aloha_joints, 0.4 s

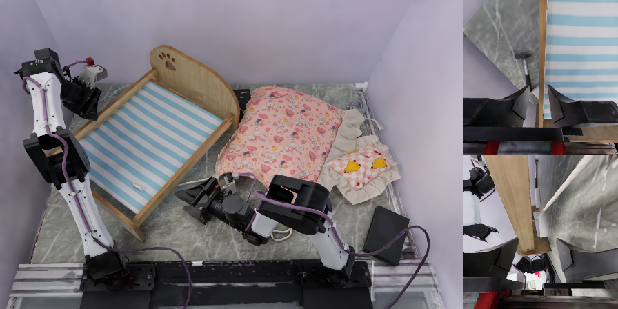R joints 63 122 36 75 9 90, 210 128 69, 58 79 -18, -8 -17 -98, 86. L joints 21 137 141 -78 23 53, 483 438 146, 37 -29 -88, -59 -81 2, 42. Camera -173 19 969, 52 -3 -86, -2 -100 3
[0.358, 2.398, 2.457, -1.362, 0.409, 0.919, 0.48, 1.105, 2.134, 0.632, 1.307, 0.159, 1.567, 1.00]

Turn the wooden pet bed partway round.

[0.353, 2.378, 2.450, -1.366, 0.419, 0.921, 0.48, 1.097, 2.111, 0.648, 1.364, 0.137, 1.577, 1.00]
